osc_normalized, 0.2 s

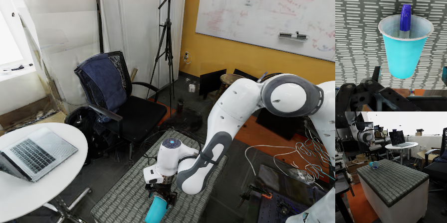R 540 161 127, -1 23 -97, -100 -2 1, 88. Camera 360 471 951, 38 -68 -62, -85 -52 6

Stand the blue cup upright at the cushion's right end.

[0.005, 0.009, -0.038, 0.000, 0.001, 0.009, -1.00]
